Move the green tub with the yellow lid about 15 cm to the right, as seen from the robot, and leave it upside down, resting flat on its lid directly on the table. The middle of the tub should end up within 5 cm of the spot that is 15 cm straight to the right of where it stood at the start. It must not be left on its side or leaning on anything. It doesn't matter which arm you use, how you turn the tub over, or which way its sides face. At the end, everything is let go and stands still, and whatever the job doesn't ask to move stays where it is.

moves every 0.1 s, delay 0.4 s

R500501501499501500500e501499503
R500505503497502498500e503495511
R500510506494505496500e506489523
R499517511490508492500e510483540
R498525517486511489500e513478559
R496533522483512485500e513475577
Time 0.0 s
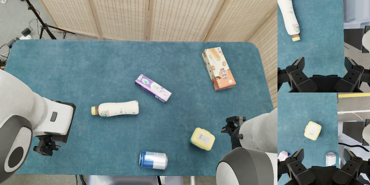C568 R564636256500600498490499400085e550551140 L439639267500600496488496401085e427550153

R495540526482514482500e510476592
R494547529482514478500e506481604
R493552530483514475500e500489611
R491556531484514472500e493498615
R490559530487513471500e486508615
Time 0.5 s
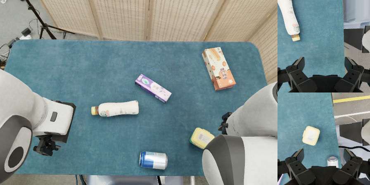C568 R563642259510599488479490403085e553547152 L439639267500600496488496401085e427550153

R490561530490511470500e479518611
R490561527493509470500e475526603
R490559524495507471500e472532593
R491554521498505473500e470535580
R493546518500504476500e472535566
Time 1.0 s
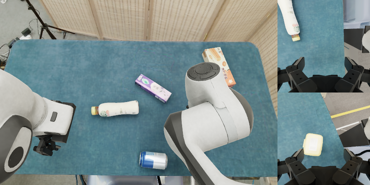C568 R560661268534589470460484410085e553543184 L439639267500600496488496401085e427550153

R496536514501503480500e476531551
R500523511501502485500e482524535
R502511508500502489500e489515522
R504502506500502493500
R504498505500501495500
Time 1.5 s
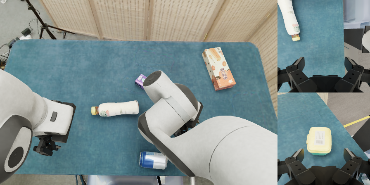C568 R556682274557574464452495413085e545552213 L439639267500600496488496401085e427550153

R504497504500501496500
R504498502500501496500
R505498501500501496500
R504500501500500496500
R502501501
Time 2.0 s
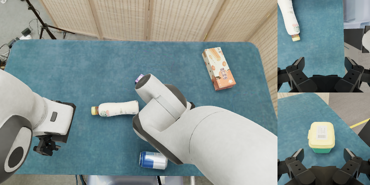C568 R555687276562569464450499413085e542557220 L439639267500600496488496401085e427550153

hold
hold
hold
hold
hold
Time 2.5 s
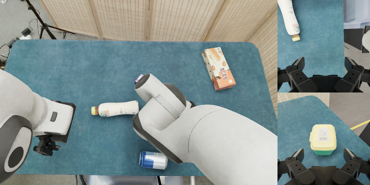C568 R556686276564567463450501414085e542557220 L439639267500600496488496401085e427550153

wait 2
R505513497
R510527494
R509527494
R513535492
R515536491
R514532491501500503500
